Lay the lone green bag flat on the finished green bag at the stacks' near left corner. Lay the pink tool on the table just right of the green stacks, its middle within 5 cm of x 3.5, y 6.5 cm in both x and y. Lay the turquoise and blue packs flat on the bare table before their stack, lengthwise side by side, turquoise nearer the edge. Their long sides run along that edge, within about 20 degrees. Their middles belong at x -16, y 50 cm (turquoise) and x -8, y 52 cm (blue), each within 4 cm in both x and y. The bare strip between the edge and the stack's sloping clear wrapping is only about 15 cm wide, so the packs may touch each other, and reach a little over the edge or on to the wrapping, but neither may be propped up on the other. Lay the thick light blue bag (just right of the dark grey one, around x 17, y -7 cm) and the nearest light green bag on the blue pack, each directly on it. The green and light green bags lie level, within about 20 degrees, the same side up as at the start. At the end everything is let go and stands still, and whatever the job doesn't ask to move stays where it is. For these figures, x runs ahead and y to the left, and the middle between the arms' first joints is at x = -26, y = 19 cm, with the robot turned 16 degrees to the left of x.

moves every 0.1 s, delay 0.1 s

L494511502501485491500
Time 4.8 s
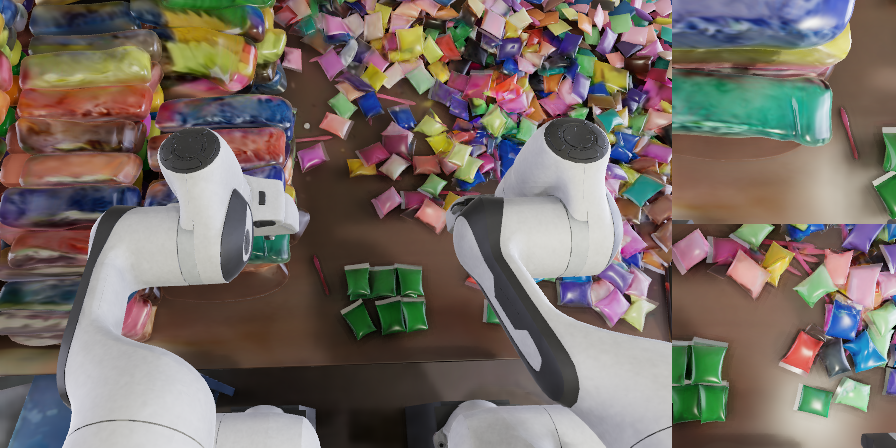C569 R567693320501600499600499504079e569608205 L459694318501600499600499506078e462607204

L487522504502470483500
L481530506503465479500
L485529507503465480500
L487526507503465480500
L485527506503465480500
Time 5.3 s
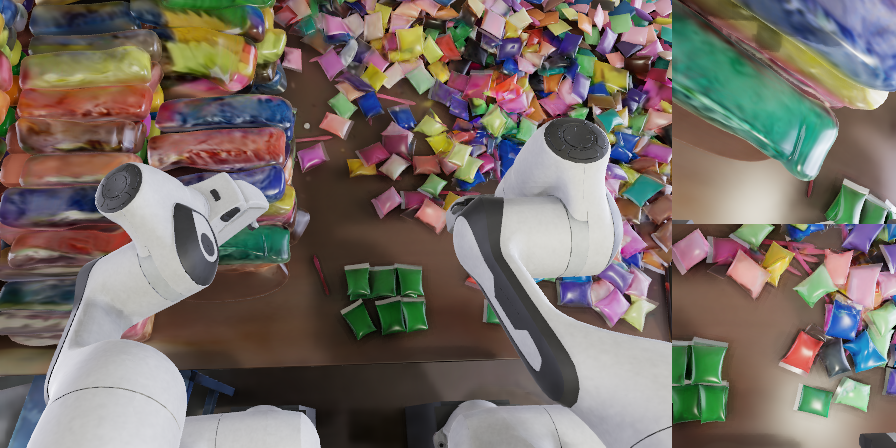C569 R567693320501600499600499504078e569608205 L452705320530595512576469557078e460605209

L484528507504465480500
L485527508504465480500
L486527508503467480500
L485525507503468481500
L492514506503482490500
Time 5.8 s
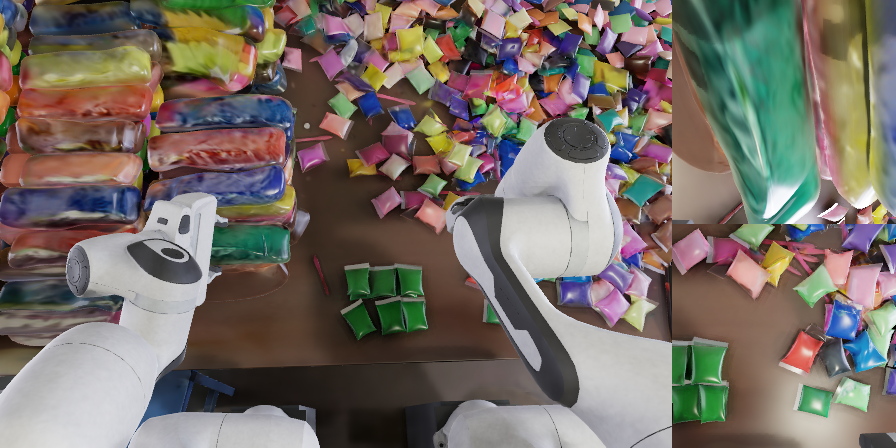C569 R567693320501600499600499504078e569608205 L444719323545578542510449585078e452602219

L498504503502496499500
L501497502
hold
hold
hold
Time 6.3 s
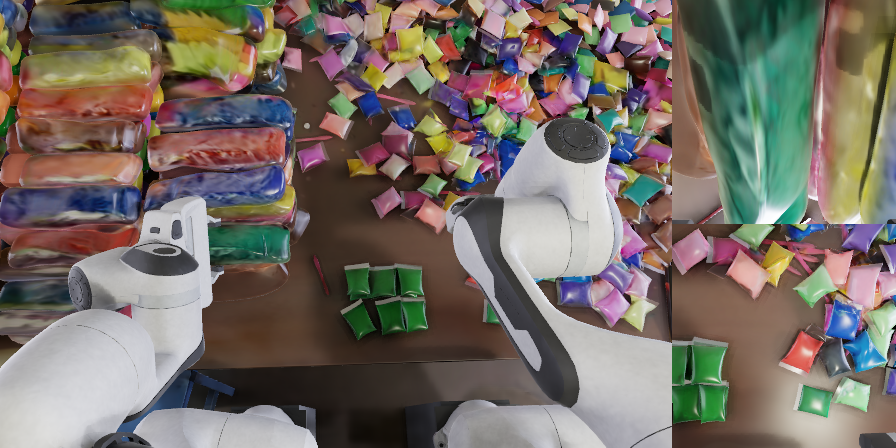C569 R567693320501600499600499504078e569608205 L442721324545575548499447585078e449602225

hold
L498513501504500500500
L496525501508500500500
L495537502511500500500
L495535506511500500500
L497527509508499500500
L501522510504500500500
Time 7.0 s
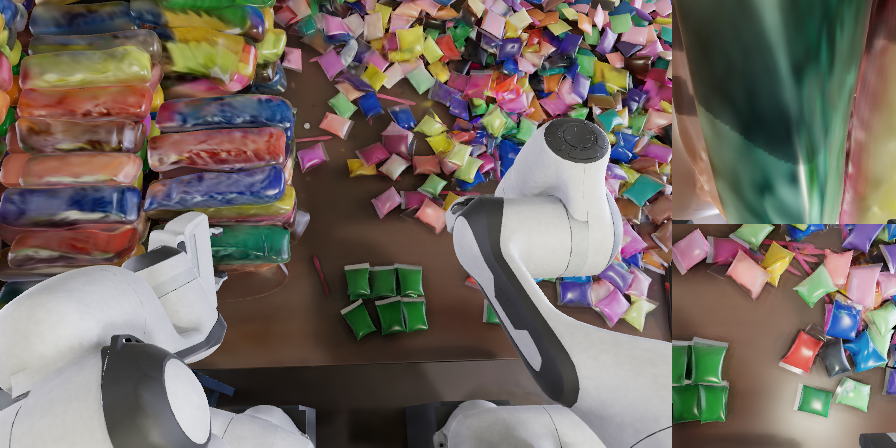C569 R567693320501600499600499504078e569608205 L441734325545568558499435576078e449602243

L504515513
L503514513
L502508509
L501503504
hold
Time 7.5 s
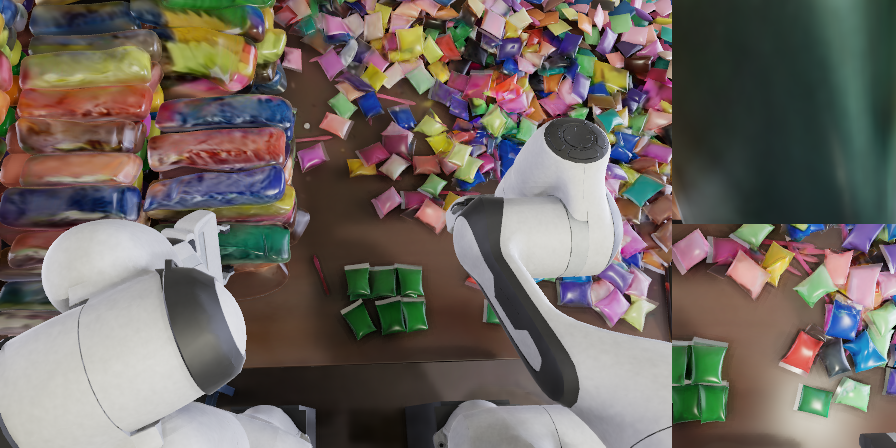C569 R567693320501600499600499504078e569608205 L442741330545566560499433575078e454604258

hold
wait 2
L499500500501499501460
L500500500501500500460
L501501499499500500460
L500500500499500500460
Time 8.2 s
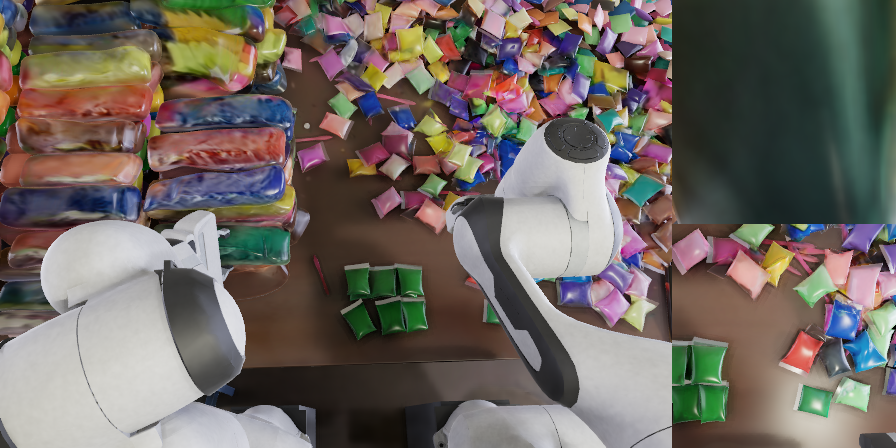C569 R567693320501600499600499504078e569608205 L442741330545566561499433574059e454604258

L500500500500500500460
L500500500500500500460
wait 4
L500488495
L500476489
L501473483494504501490
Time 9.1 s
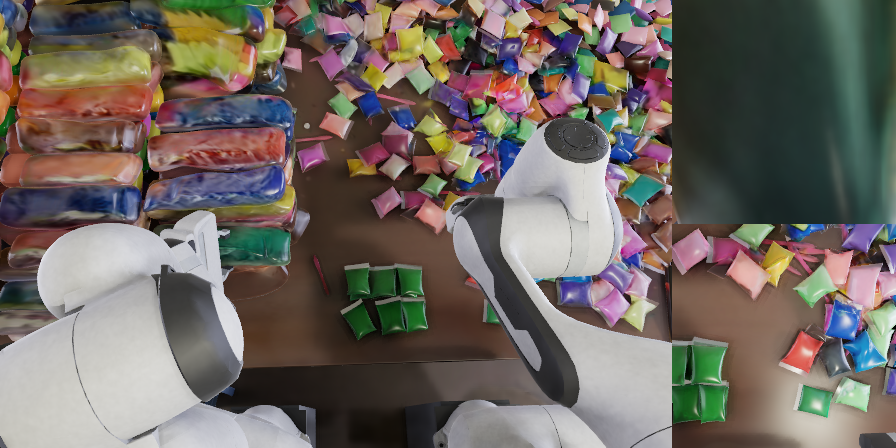C569 R567693320501600499600499504078e569608205 L442739328545566560499434575059e453603255

L502481480488509502490
L503491482483512502490
L503493483483511502490
L502494478484515502490
L503493476485519502490
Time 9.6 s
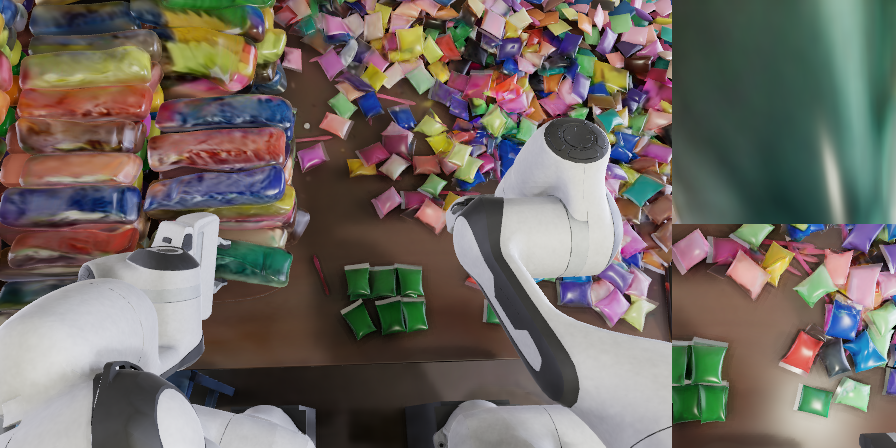C569 R567693320501600499600499504078e569608205 L444732318551579534516453587058e448601235

L501494476492526501490
L501495477498531501490
L503498473500533500490
L502499471500534500490
L502498479500534499490
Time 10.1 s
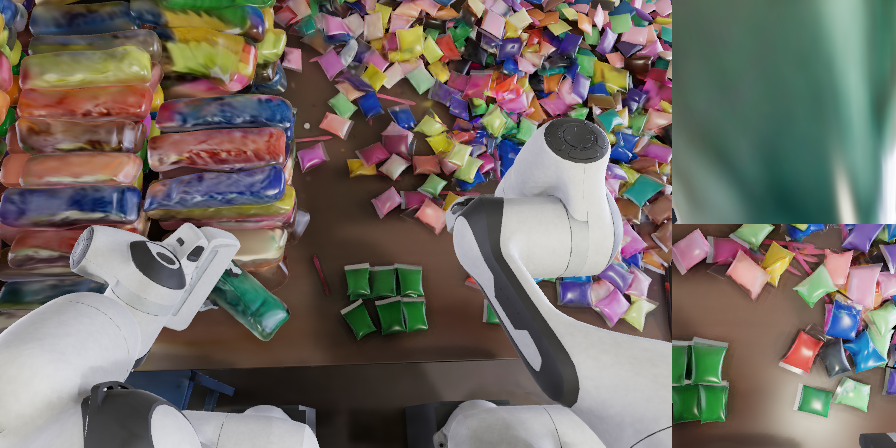C569 R567693320501600499600499504078e569608205 L446731304556583496561463570058e449601232

L500498487500533499490
L499499495500533500490
L499500497500533500490
L499499499500534499490
L499499499499534499490
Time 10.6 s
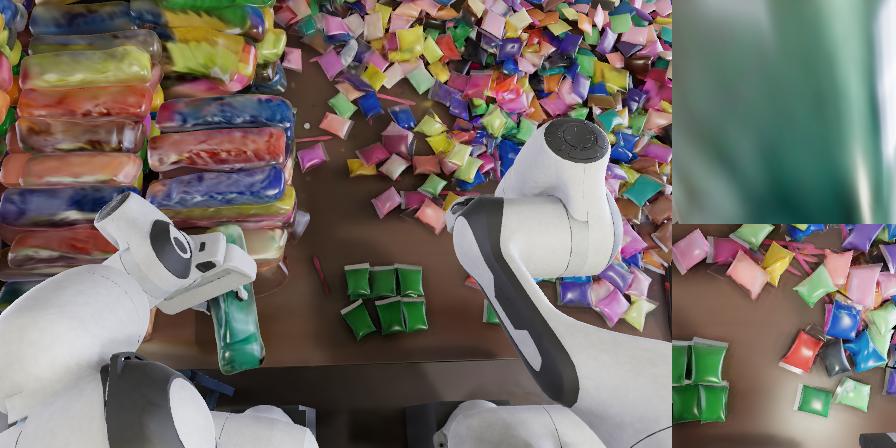C569 R567693320501600499600499504078e569608205 L446731297543582463590461519058e450601238

L498499499499533499490
L499499499500533499490
L498499499500533499490
L498500499500534500490
L498507494500534500490
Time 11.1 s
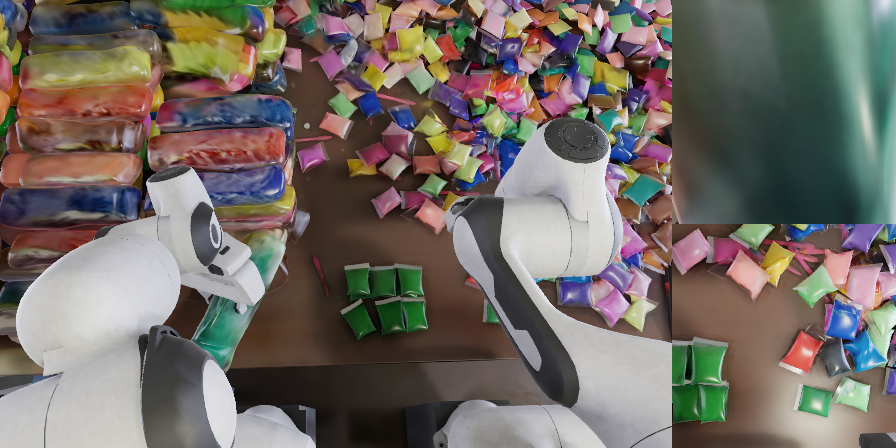C569 R567693320501600499600499504078e569608205 L446731296514581443583459462058e453601244

L498512488501533500490
L496521483501533500490
L495524483501534500490
L494524485501534500490
L494524486501533500490
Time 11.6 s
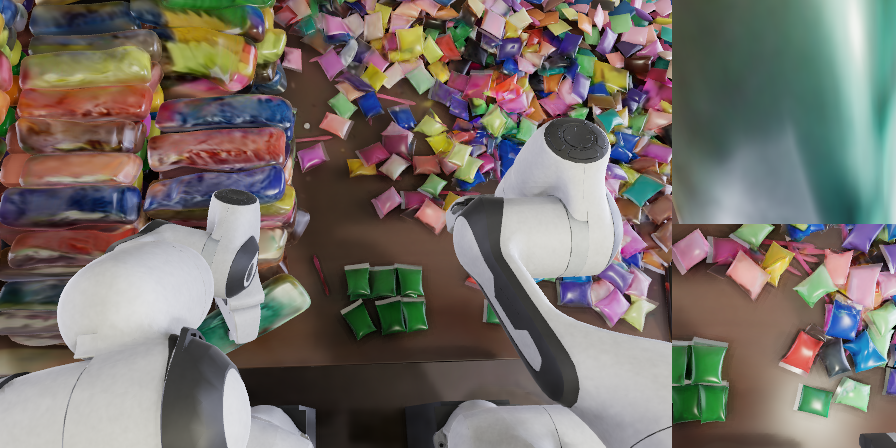C569 R567693320501600499600499504078e569608205 L444740289478581446543458420058e456601247

L494527483498529499490
L494532480496526499490
L494531485496517500490
L496526491498510500490
L497519498499504500490
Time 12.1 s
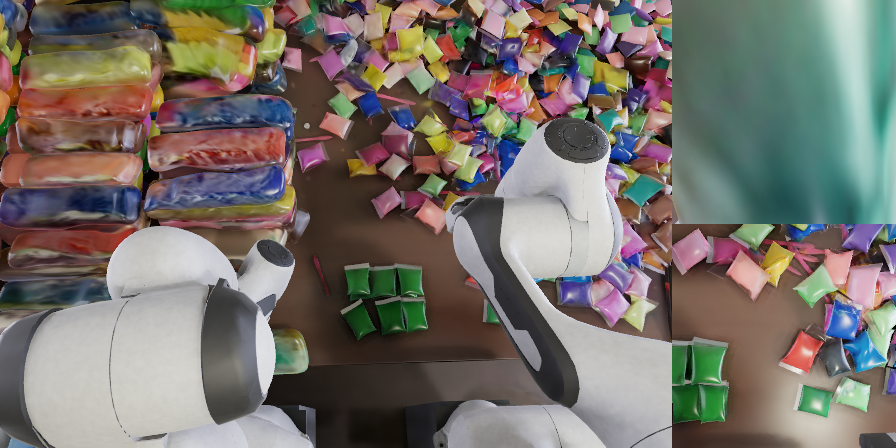C569 R567693320501600499600499504078e569608205 L441755280457579456504453412058e459604260

L499518501
L500510503
L500503503
L501499502
hold
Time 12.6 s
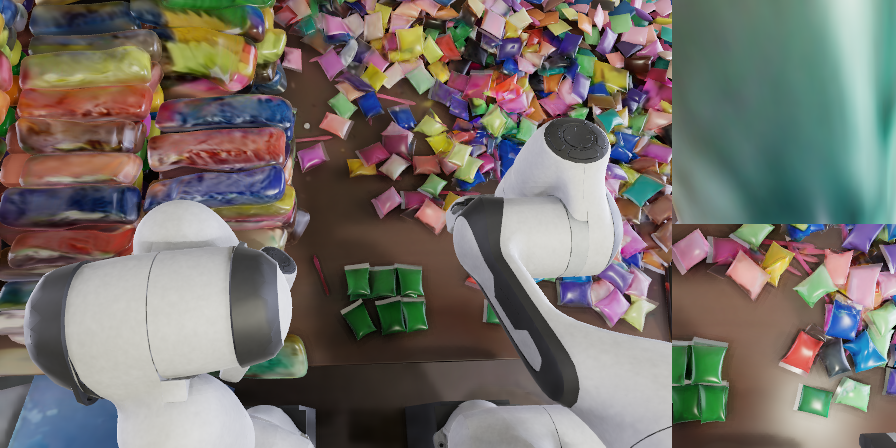C569 R567693320501600499600499504078e569608205 L440760279455578457502452412058e462608270

hold
L500500501500500500521
L500500501500500499521
L500500501500500499520
hold
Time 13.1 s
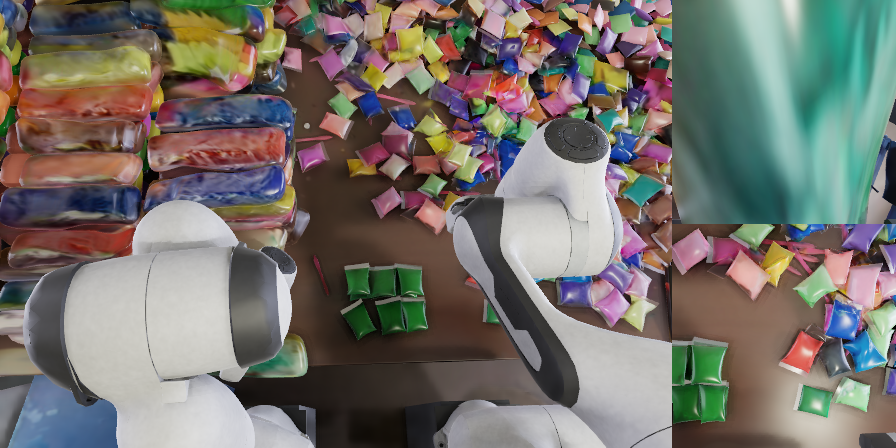C569 R567693320501600499600499504078e569608205 L440760279456579457502453412077e462608269

hold
hold
hold
L502488506504490501500
L504475511509479502500
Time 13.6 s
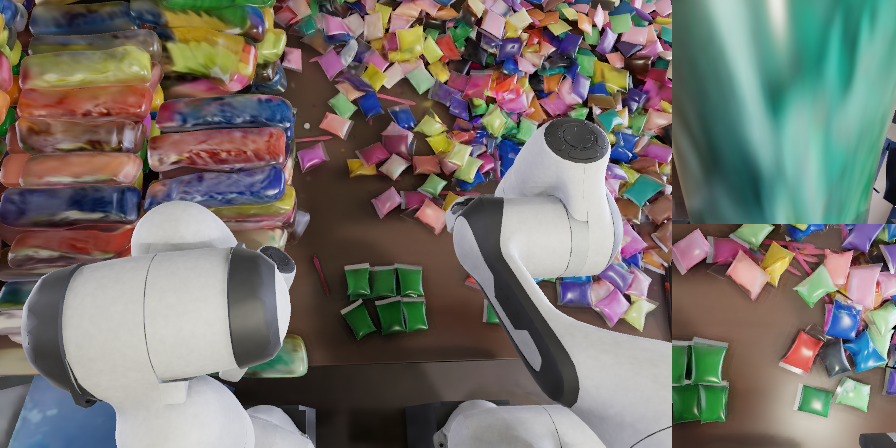C569 R567693320501600499600499504078e569608205 L441760280457579456505454411078e461607266

L503461515512472502500
L502457513512468503500
L501457515513466503500
L501457519514464503500
L499459523514464503500
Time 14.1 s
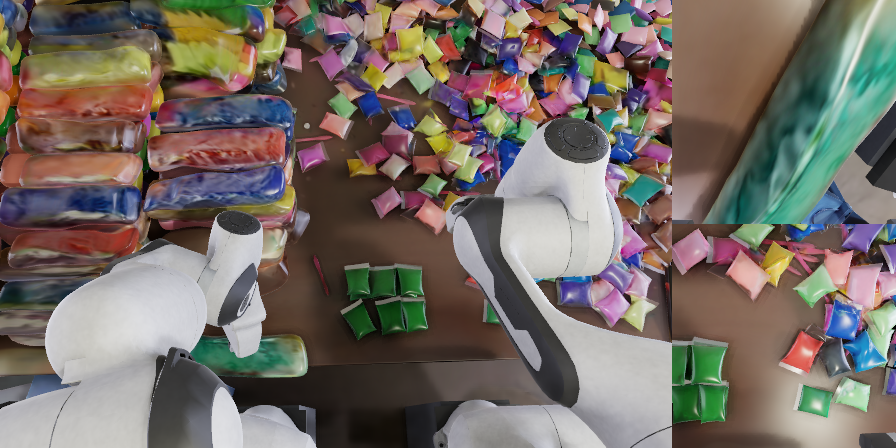C569 R567693320501600499600499504078e569608205 L442740289478588457557476421078e454601239

L498461526513465502500
L498462529514465503500
L498462529514464503500
L498465529514464503500
L497469532514464503500
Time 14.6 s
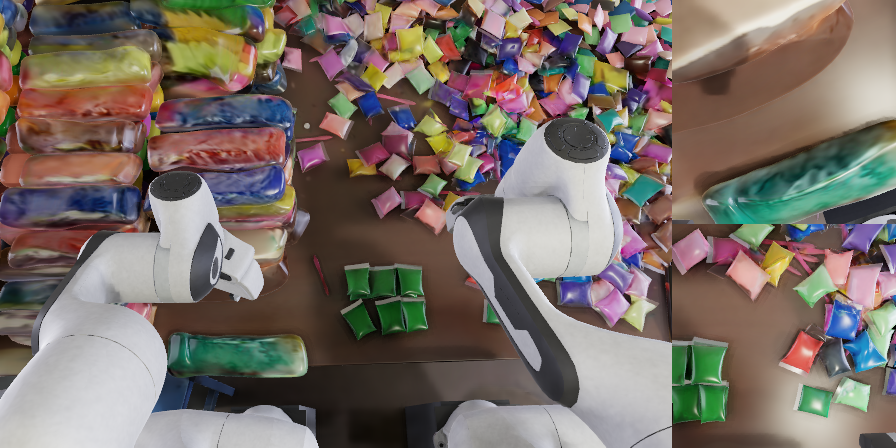C569 R567693320501600499600499504078e569608205 L441720304498597475596496473078e452602219

L497477531508464501500
L497484528503464498500
L495489529500462496500
L495490531500462496500
L495492531500462495500
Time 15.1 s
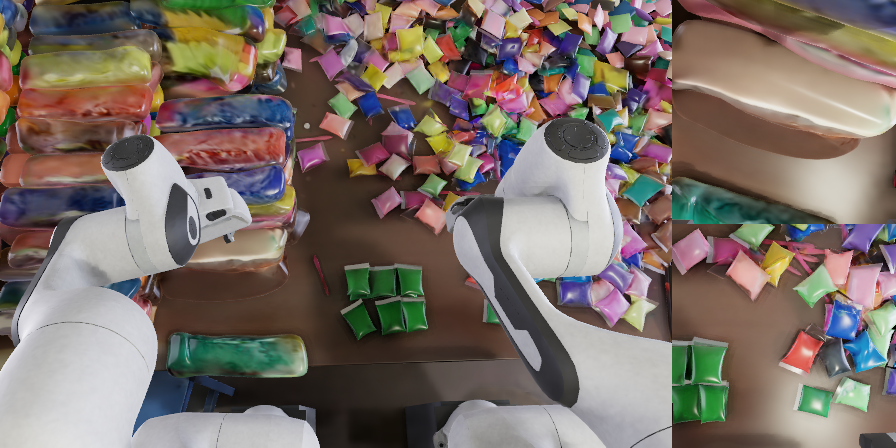C569 R567693320501600499600499504078e569608205 L439709320511599489590495543078e454602222

L495493532500462495500
L495494533501462496500
L495493532501461496500
L495493531500461495500
L494493532500462495500
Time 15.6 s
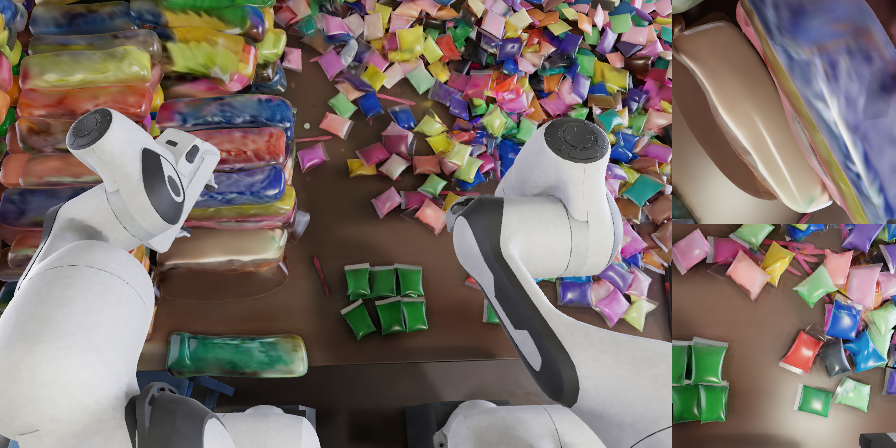C569 R567693320501600499600499504078e569608205 L436705337523597504537488592078e455601233

L494494532500464496500
L495495530501465496500
L497497516500481498500
L499500504500496500500
hold
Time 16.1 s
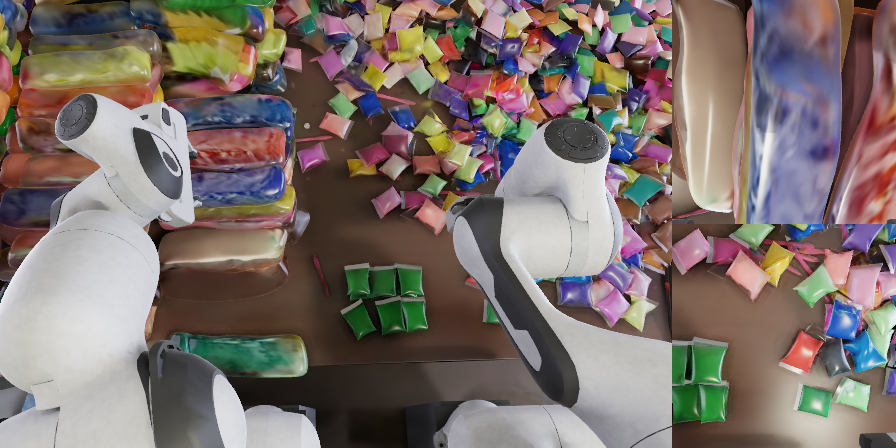C569 R567693320501600499600499504078e569608205 L434703350524595517485486598078e455601241

L499499499
hold
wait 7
L491512501
L482525502
L476535504
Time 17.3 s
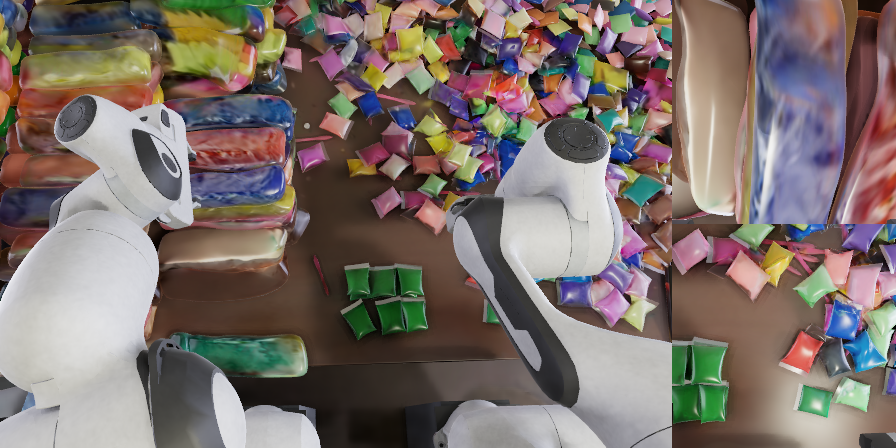C569 R567693320501600499600499504078e569608205 L431705350524596517485487598078e455601242

L478535506501501500500
L488527507
L496524505
L503521505
L505521506
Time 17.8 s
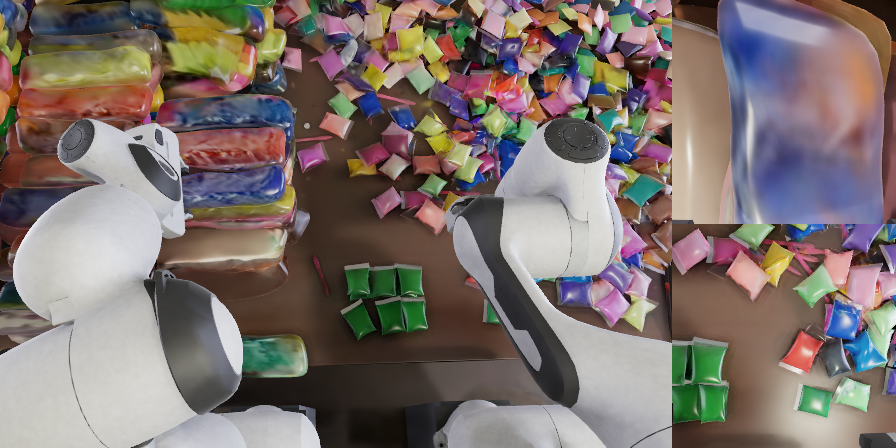C569 R567693320501600499600499504078e569608205 L425720351524596517485486598078e453603256

L503513504
L501504503
L499498501
hold
hold
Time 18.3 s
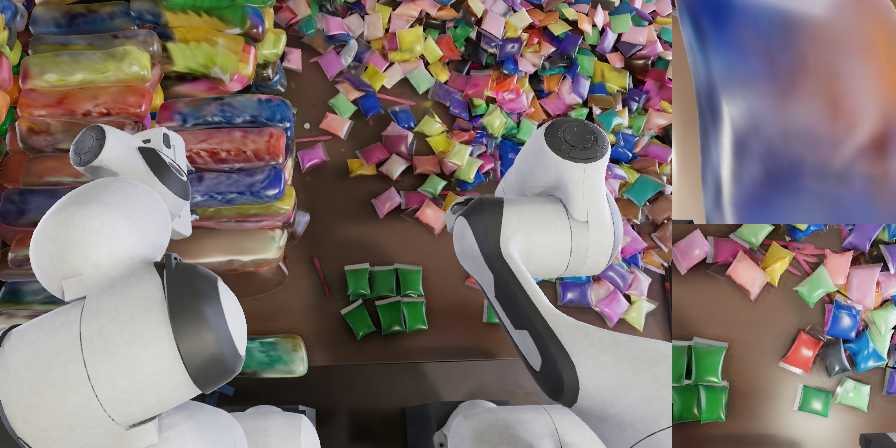C569 R567693320501600499600499504078e569608205 L426724353524596517485486598078e453604260

hold
hold
L500501501500500500460
L500501501500500500460
L500500501500500500460
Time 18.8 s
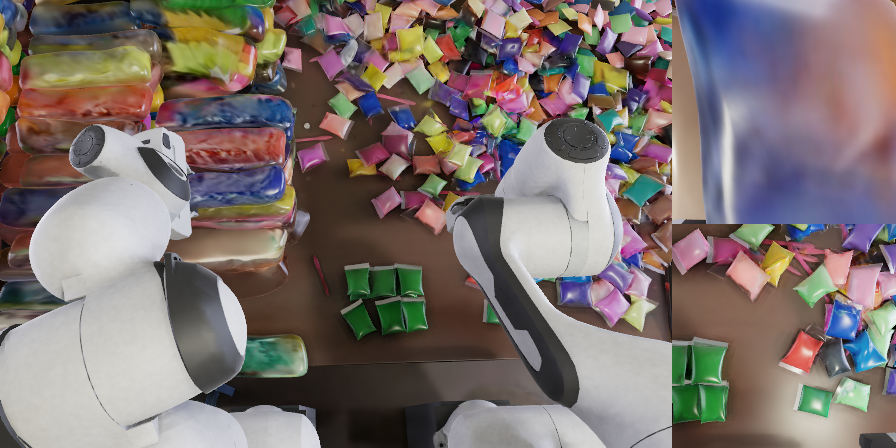C569 R567693320501600499600499504078e569608205 L426725353524596517486486598061e453604260

L500500501500500500460
L500500501500500500460
L500500500500500500460
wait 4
L501490496
L501479491
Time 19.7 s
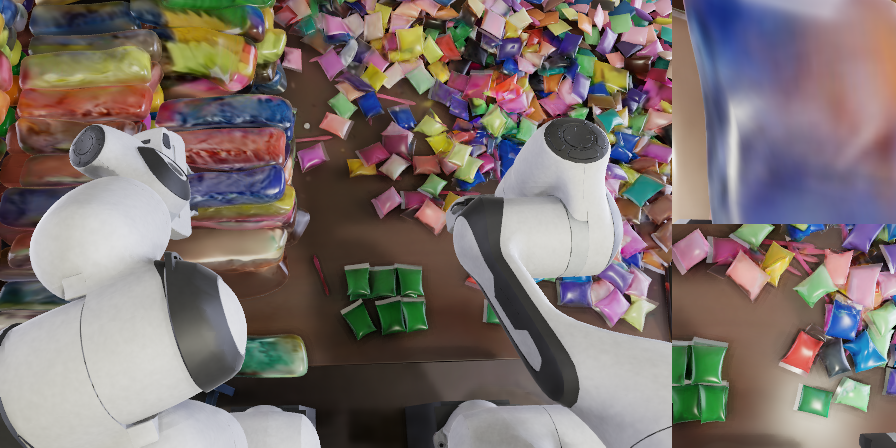C569 R567693320501600499600499504078e569608205 L426724353524596517486486598059e453604258

L508480472497502500490
L514490455495503499490
L517506443494504500490
L517510441494505500490
L511522443494504500490
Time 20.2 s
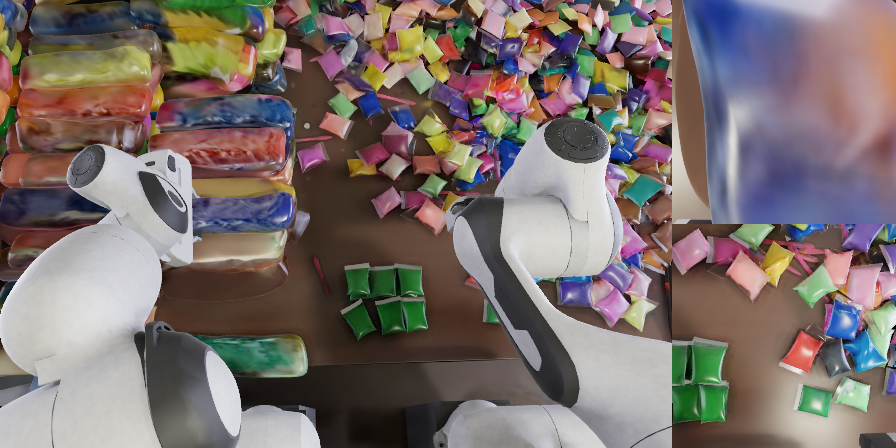C569 R567693320501600499600499504078e569608205 L432721334526596509491493599059e454601244

L506531448494504500490
L500542454495504500490
L499546458495504500490
L499545468500503500490
L500542477505502501490
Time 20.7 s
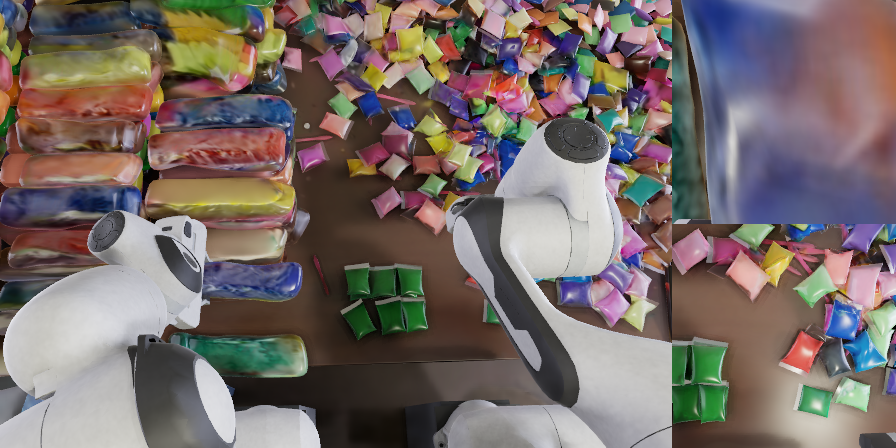C569 R567693320501600499600499504078e569608205 L434740308527596498498503600059e454601243

L501534487507500501490
L501530490506500500490
L501524497506500499490
L500521499505500500490
L500518501504500500490
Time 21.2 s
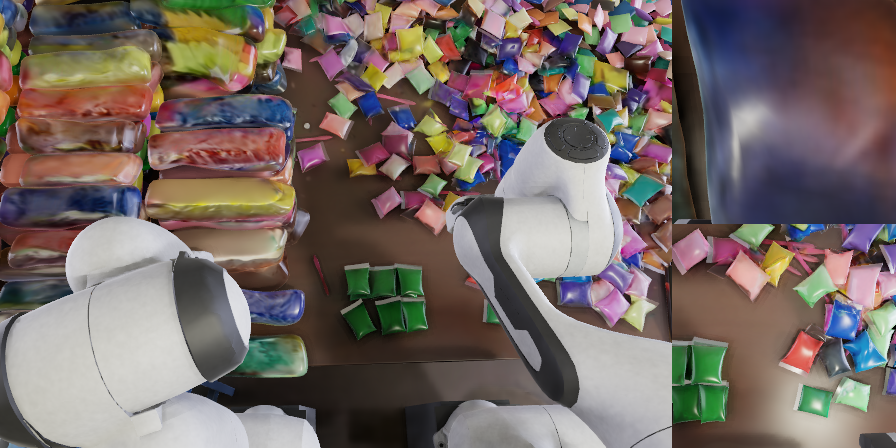C569 R567693320501600499600499504078e569608205 L434757302526596507499493600059e454605263

L500517501503500500490
L500510501
L500503501
L500498501
hold
